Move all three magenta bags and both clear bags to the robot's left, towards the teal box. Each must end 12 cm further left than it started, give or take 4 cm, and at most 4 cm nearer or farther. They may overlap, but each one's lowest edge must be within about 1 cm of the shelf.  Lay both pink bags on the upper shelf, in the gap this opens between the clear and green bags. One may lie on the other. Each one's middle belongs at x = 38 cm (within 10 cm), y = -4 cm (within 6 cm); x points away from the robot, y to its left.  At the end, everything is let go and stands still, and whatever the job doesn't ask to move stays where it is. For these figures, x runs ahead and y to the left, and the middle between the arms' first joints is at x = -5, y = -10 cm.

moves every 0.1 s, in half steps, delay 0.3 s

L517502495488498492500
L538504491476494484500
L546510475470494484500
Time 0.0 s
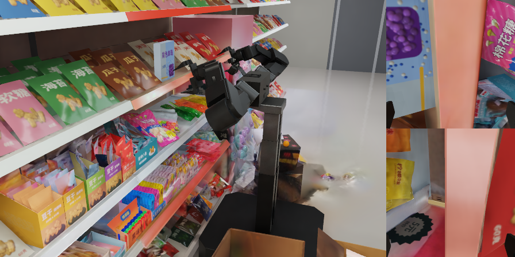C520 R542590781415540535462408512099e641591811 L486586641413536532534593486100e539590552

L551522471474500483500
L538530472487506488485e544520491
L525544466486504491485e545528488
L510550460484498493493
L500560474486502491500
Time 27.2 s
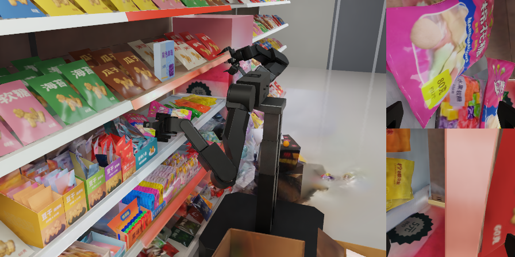C520 R542590781415540535462408512100e641591811 L459644649450537578507411546084e536665575

L486512508
L481508507
L482508509
L483510507
L485508506
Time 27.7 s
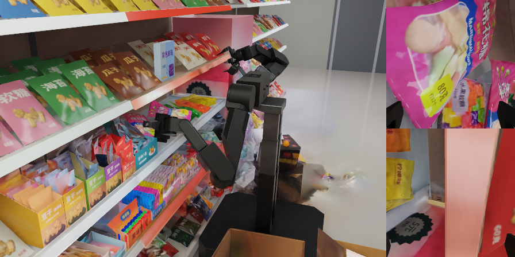C520 R542590781415540535462408512100e641591811 L458646652449537578508412548084e535665575

L483510507
L482508509
L482510509
L482510509
L483510507
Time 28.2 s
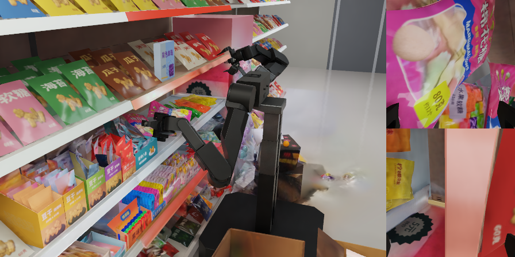C520 R542590781415540535462408512100e641591811 L456646654449538577508413548084e532665577

L486506508500498500500
L486506508503498501500
L487504512
L485504510502498499500
L485500510503498503500
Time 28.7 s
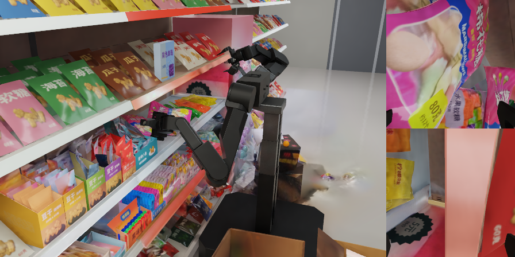C520 R542590781415540535462408512100e641591811 L454646657449537578509412547084e529665579

L487504510
L487504512502498499500
L487500512503498501500
L487502512503498501500
L487504512503500501500
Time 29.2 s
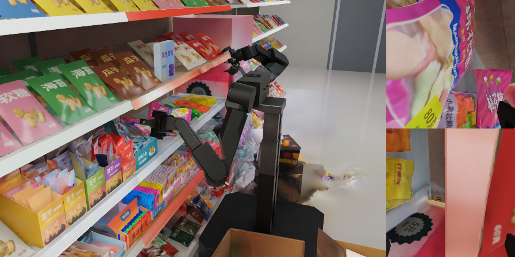C520 R542590781415540535462408512100e641591811 L453644660448533579510411544084e527668582

L488504507
L489508500
L490508497
L490508497
L490508497
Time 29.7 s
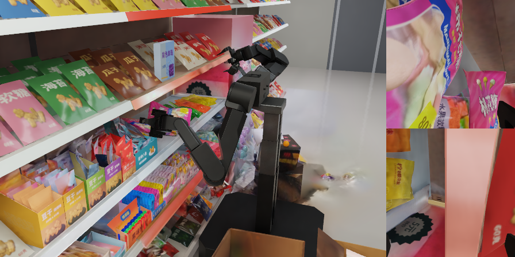C520 R542590781415540535462408512100e641591811 L452643663448529580512410541084e526669584

L490508497
L493506499
L496504500
hold
hold
hold
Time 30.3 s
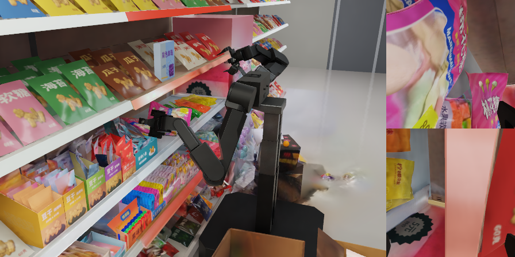C520 R542590781415540535462408512100e640593811 L451644663448530580511410542084e526669584

hold
R501504491505492513500
R500506485509484527500
R506504465502466532500
R523500465503462525500e431656506
R529506486506478526500e465632477
R526532494504484520500
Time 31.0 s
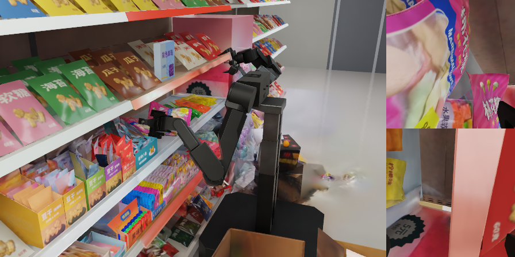C520 R542592779410531530469405505100e631610815 L451644662448530580511410542084e526669584

R516550491499484524500
R513560495498488522500
R500566494495490519466e466650404
R488562498490494519466e459636392
R468548489491486510480
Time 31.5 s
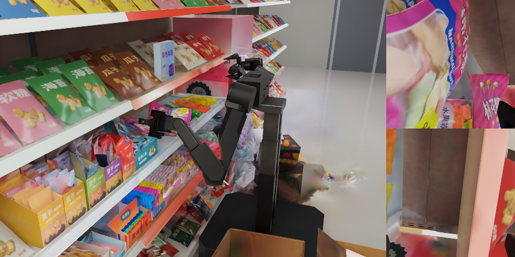C520 R548598776401510512489401494100e615649809 L451644662448530580511410542084e526669584

R445526481492478507500
R433506477497474503500
R433500477494478502500e455512490
R442502474494480502500
R436502474493484503500
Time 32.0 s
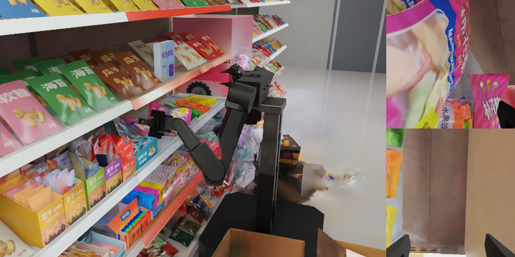C520 R538610773400500497500400496065e600675791 L451644662448530580511410542084e526669584

R434504470491486504500
R441504470491486504500
R449508464488484503500
R447510465488484503500
R460516458491478504500e474524457
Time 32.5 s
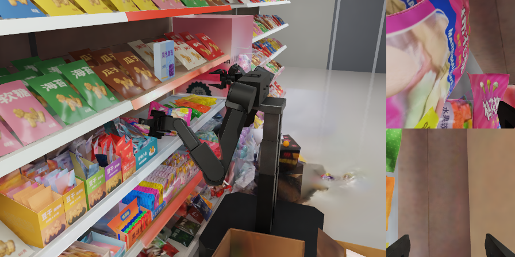C520 R523611768401498486501400502065e589678787 L451644662448530580511410542084e526669584

R477518453495474504500e523518476
R496530452506472504500
R503550454512470502500
R503560449518470501500e627484527
R496558448519472505500e600480523
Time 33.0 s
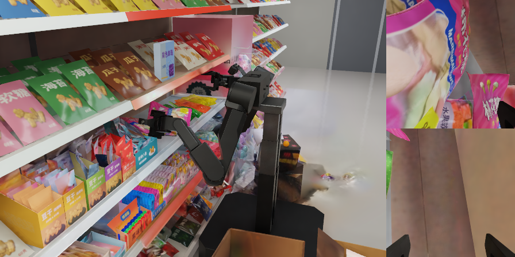C520 R513612761405490470508401510065e584682779 L451644662448530580511410542084e526669584

R485562441517482500500
R475552439512496497500
R476540430512498502500
R491524445507496501500e500496504
R492526443508496499500e495490515
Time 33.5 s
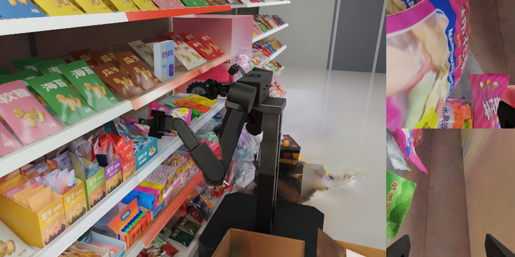C520 R512623749413491452514401494065e606680782 L451644662448530580511410542084e526669584

R486528443518500501500
R486528432518496501500
R493516451512496504500
R494504457508496503500
R491506467510502503500e467492515
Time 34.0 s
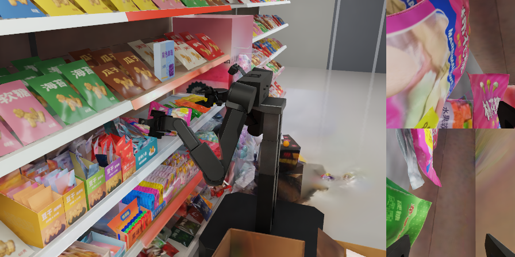C520 R506632737411496454514402482065e603680783 L451644662448530580511410542084e526669584

R493500462510498503500e464488517
R498502468512496502500
R498498479510500503500
R500500483507500501500
R499496481505498502500
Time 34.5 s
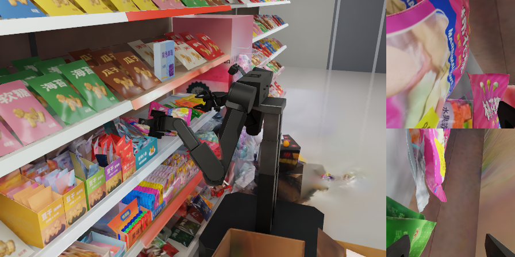C520 R504635728411499454514404474065e597680784 L451644662448530580511410542084e526669584

R498498484505500502500
R497496482505500502500e477492512
R500496483e480492510
R503492486
R504496494
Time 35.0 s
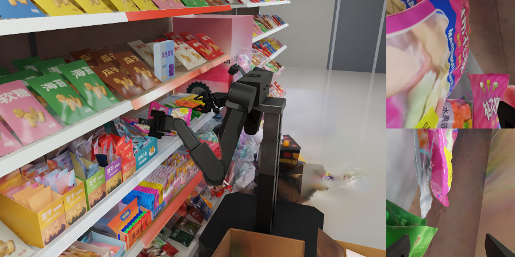C520 R502637725410503456513406468065e592679786 L451644662448530580511410542084e526669584

R503494497
R503494497
R503494497
R503496497
hold
hold
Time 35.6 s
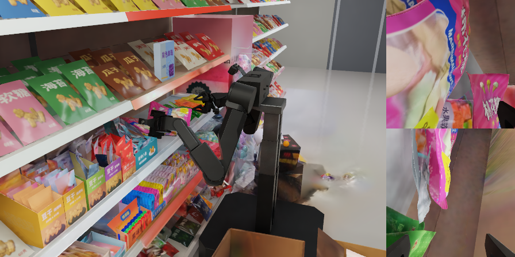C520 R502637724411502455514406468065e590678786 L451644662448530580511410542084e526669584

hold
R491510473514504497496
R485522446526506494500
R491500439516498502500
R480494444505498502500
R457506457506506498500
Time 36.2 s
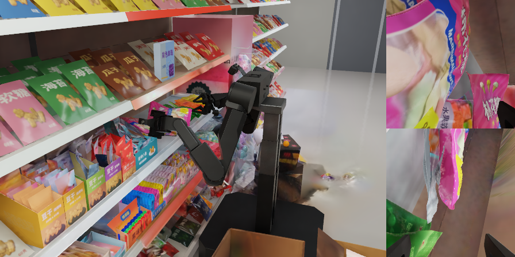C520 R501640722409509459509409459062e585677786 L451644662448530580511410542084e526669584

R451500448503502501500e418494466
R449502464e440490479
R452516476
R458514487
R469508487
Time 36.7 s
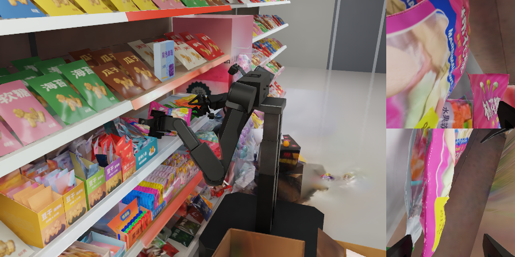C520 R494639710408510461511412453061e565676780 L451644662448530580511410542084e526669584

R481508495499502496475
R488508496496500495475
R490504497494500496462
R492504501494502496477
R491506504494504496473
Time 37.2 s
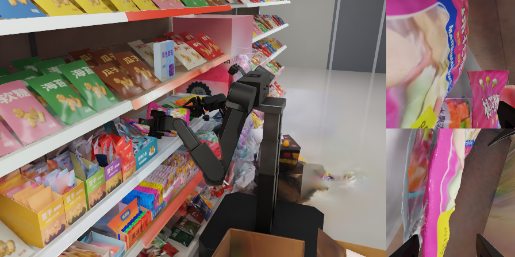C520 R489640707409511461509412453041e561675779 L451644662448530580511410542084e526669584

R491506506494504496474
R492486507487504501475 L502498499503500503475
R494466507479504506475 L503496497509500505475
R505448513470502512490 L502500495510498504462
R515438522467502513490 L503502490512498504477
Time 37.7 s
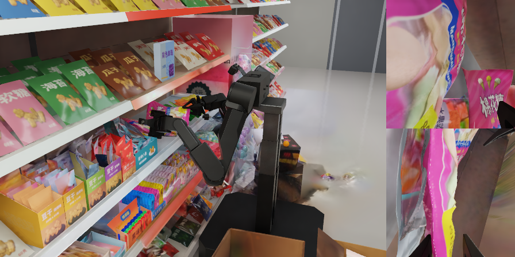C520 R488639707409510460509411456026e561676778 L451644663448530580512410541079e526669584

R530452544475502508490e543514506 L503500490510498504464
R540462553481498507490e556502532 L502500488508498503476
R540472568490502508490 L503500492508498503483
R541486570491502504490 L501498493509498505474
R544478562487500505490 L503498492510500504474
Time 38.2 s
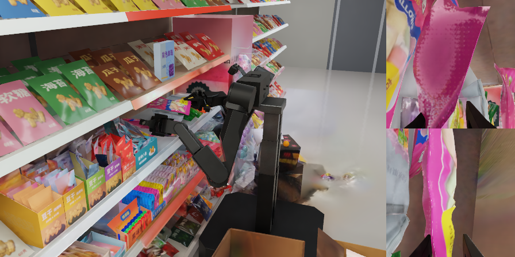C520 R491628712409495458516404477026e567680774 L452643663446521582517408535027e530673587

R541478565489502504490 L503498490508500503474
R538482567493504503490e578482544 L501488491508498503490
R539484571494506502490e582472553 L502478495510498504490
R535492572500508500490 L503472497511500506490
R536494568497508499490 L505460496512500508490
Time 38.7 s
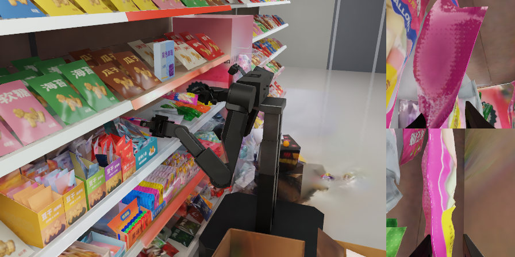C520 R500623726411488457519403487026e584680782 L452642662445514583520407529026e533676588

R534492564497508499490 L505450496513500510490
R532494565499510498490e581462535 L505444496513500512490
R522496543499506498490e559466530 L508456499508502510490
R515506537502506495490 L509464501506500509490
R515500533 L512464502506500509490
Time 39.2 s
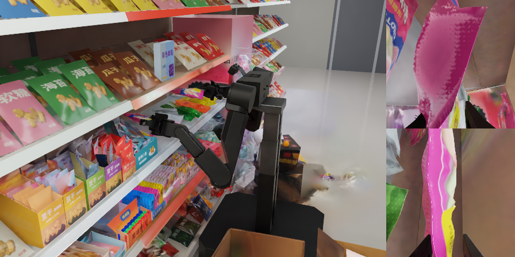C520 R508620742409487461518402491026e601675791 L451637661445506583522405522026e533677591

R514502535 L512464504507502508490
R511506532500506496490e543472517 L512468504507502508490
R507502529499506496490e535472518 L510472503505500507490
R508506525 L511474500505500507490
R505504524 L511472500503502507490
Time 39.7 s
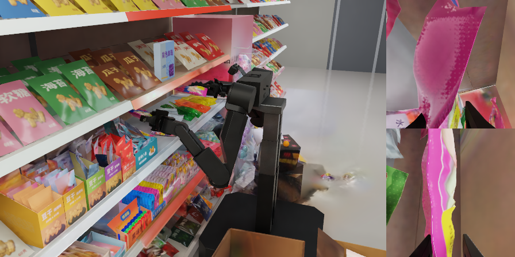C520 R513619749408488463517402490026e612669795 L452632662445501583525405518026e532678592

R504504522499506496490 L509474501505500507490
R504502522 L510472503505500507490
R507502519e528476510 L512474502505502507490
R505504513e523478510 L511476500503502507490
R500510511 L508482499502500506490
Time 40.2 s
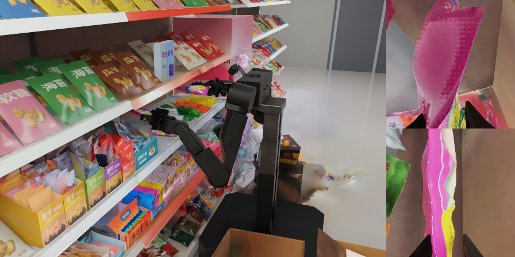C520 R515619754407489465515402490026e618665797 L452630662444499583526405517026e531678593

R499506507 L508482499502500506490
R498504505 L509482501502502506490
R498504505 L509482501502502506490
R498504505 L506486500
R499504503 L504494499
